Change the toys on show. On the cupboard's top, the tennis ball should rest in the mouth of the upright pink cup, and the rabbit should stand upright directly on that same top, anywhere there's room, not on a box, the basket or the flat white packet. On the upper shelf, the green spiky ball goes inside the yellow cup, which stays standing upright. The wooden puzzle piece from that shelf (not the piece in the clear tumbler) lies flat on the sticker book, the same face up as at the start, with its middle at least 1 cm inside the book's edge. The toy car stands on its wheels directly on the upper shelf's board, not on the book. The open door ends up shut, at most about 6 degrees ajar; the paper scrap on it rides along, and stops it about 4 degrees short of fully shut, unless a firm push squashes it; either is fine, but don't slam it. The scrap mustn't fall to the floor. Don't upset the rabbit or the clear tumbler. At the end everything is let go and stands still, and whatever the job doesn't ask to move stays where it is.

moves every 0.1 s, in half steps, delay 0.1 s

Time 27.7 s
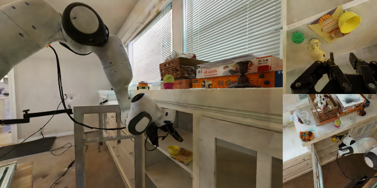C502 R552566401562569536476473593042e452449341

R393400424488494546500
R396406432478498547500
R404416441469506543500
R412424447463512539500
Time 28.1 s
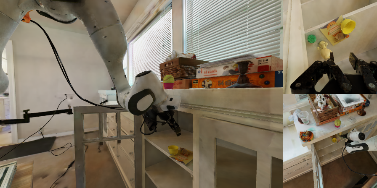C502 R544553389545582534479472594042e445432323

R428444454461522529500
R445460460459528519500
R467488469458534503500
R487512478458538493500
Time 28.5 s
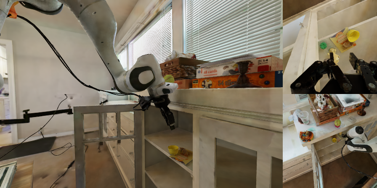C502 R536545384535593514490488599042e433423326

R508542488461540479500
R526562495465542469500
R546584502471540461500
R560598508476538453500e534588619
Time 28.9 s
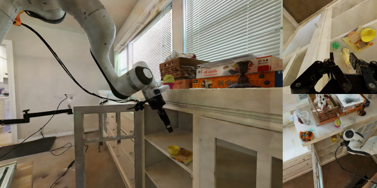C502 R535550382544589490509507599042e431425336

R572608511482534449500e535608629
R581610513488532444500
R583608515492526442500
R583604517496522442500
